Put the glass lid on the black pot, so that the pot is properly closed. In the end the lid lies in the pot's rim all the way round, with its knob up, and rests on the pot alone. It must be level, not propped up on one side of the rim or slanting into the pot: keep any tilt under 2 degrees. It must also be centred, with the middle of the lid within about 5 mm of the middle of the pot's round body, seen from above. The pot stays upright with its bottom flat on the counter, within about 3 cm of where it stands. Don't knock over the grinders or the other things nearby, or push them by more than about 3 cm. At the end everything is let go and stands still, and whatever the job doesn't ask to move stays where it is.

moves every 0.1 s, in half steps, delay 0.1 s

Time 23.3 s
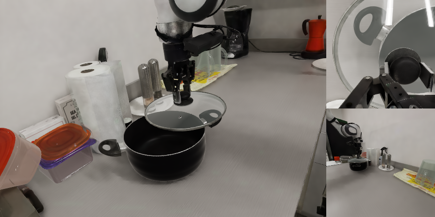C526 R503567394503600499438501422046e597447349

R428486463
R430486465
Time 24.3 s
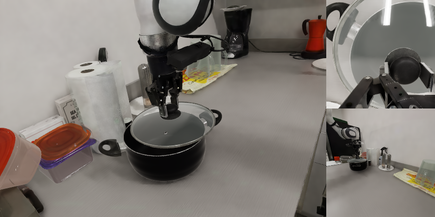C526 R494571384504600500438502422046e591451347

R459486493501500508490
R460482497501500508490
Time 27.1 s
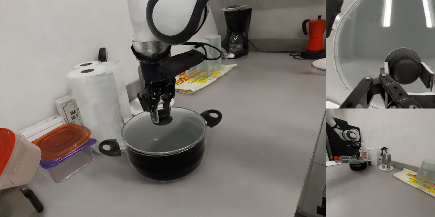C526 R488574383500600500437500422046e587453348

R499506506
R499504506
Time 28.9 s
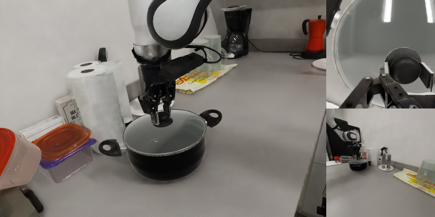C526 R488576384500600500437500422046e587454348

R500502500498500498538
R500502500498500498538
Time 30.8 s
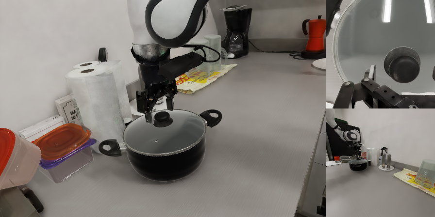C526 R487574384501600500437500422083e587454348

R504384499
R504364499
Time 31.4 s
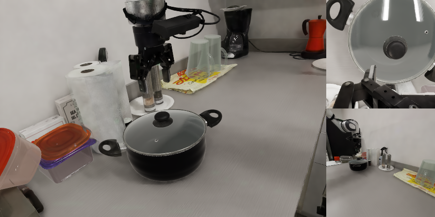C526 R487552384500600500437500423083e594447345

R502510500
R502510500
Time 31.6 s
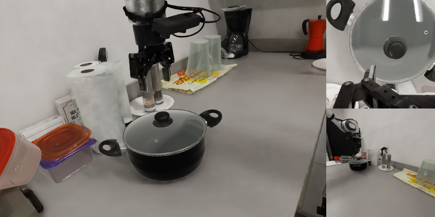C526 R487552384500600500437500423083e594447345

R502510500
R500508500
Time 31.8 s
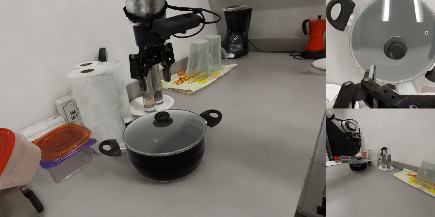C526 R488553384501600500437500423083e594447345

hold
hold
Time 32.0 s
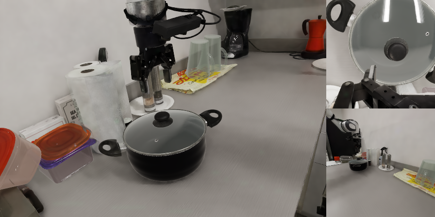C526 R488554384501600499437500423083e594448345

hold
hold
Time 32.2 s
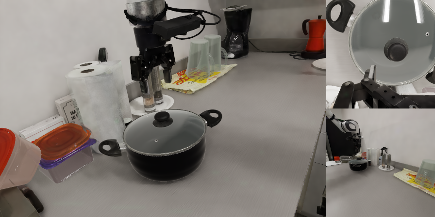C526 R488554384501600499437500422083e594448345

hold
hold
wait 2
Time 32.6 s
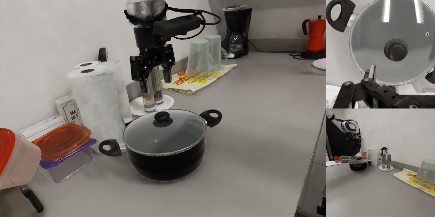C526 R488554384501600499437500422083e594448345

hold
hold
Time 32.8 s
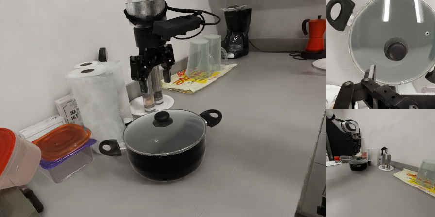C526 R488553384501600500437500422083e594448345

hold
hold
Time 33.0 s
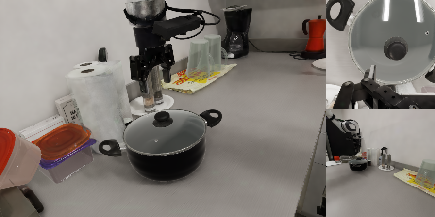C526 R487553384500600500437500422083e594448345

hold
hold
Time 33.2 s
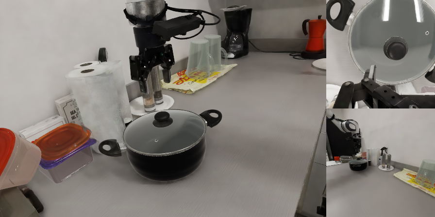C526 R487553384500600500437500422083e594448345

hold
hold
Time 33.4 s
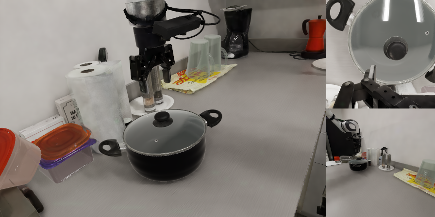C526 R487553384500600500437500422083e594448345

hold
hold
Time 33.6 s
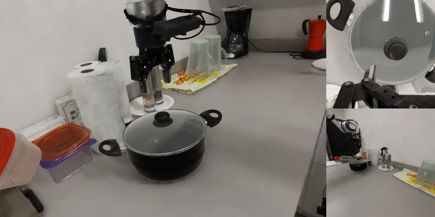C526 R488554384500600500437500422083e594448345

hold
hold
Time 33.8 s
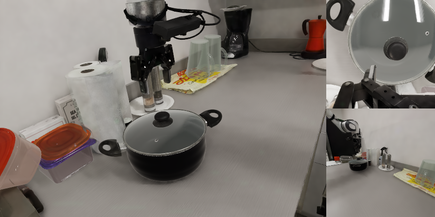C526 R488554384500600500437500422083e594448345

hold
hold
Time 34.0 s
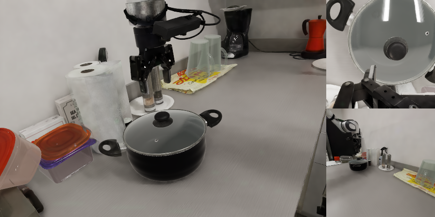C526 R488554384500600500437500422083e594448345

done
